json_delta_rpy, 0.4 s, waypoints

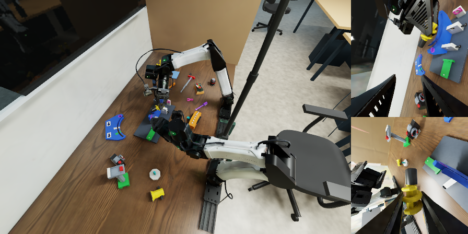R 357 16 180, -15 79 -59, 40 -50 -77, 34. L 326 146 222, 85 -47 -24, -38 -23 -89, 49. Camera 117 508 782, 19 -59 -79, -95 -31 0

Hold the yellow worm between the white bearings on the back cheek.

{"right": {"position": {"x": 8.4, "y": -16.2, "z": 17.4}, "rotation": {"roll": 4.2, "pitch": 6.2, "yaw": -5.1}, "grip": 0.23}, "left": {"position": {"x": 12.1, "y": -54.6, "z": -20.8}, "rotation": {"roll": 7.0, "pitch": -9.1, "yaw": -17.4}, "grip": 0.53}}
